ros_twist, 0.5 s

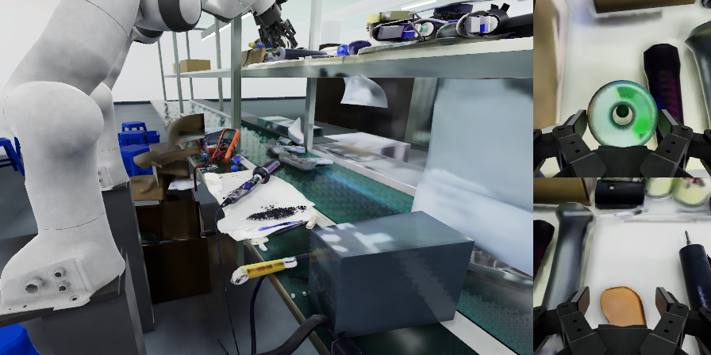R 708 149 517, 65 8 -75, 11 -99 -1, 72. L 739 375 526, 32 -2 -95, -6 -100 0, 77. Camera 147 -904 399, 38 86 -34, 91 -41 0

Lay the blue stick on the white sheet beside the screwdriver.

right_twist: {linear: {x: -0.094, y: -0.064, z: 0.043}, angular: {x: 0.09, y: 0.19, z: 0.00}}
right_gripper: {position: 0.072}
left_twist: {linear: {x: -0.001, y: 0.000, z: 0.004}, angular: {x: 0.00, y: 0.00, z: 0.00}}
left_gripper: {position: 0.085}
